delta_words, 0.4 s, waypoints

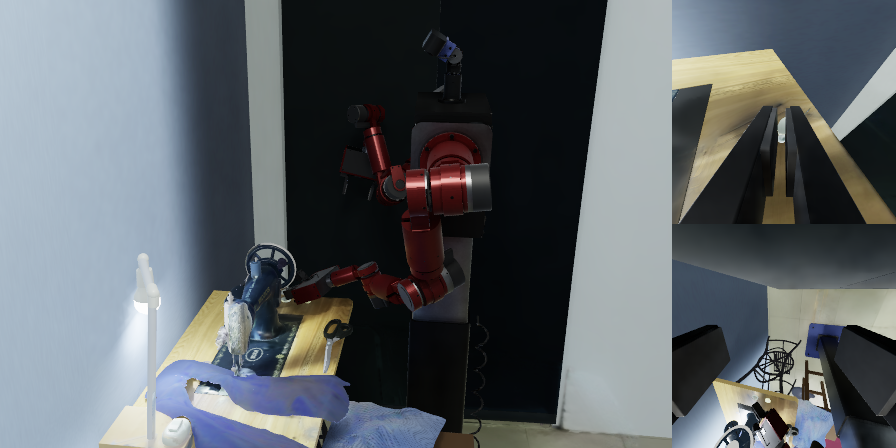R 72 718 2272, -22 97 4, 97 22 -10, 78. L -134 900 1875, -80 46 40, 45 0 89, 5. Camera 932, 0 34 94, 100 0 0

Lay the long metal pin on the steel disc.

L left 5 down 5 away 2 tipaway 0 close 2
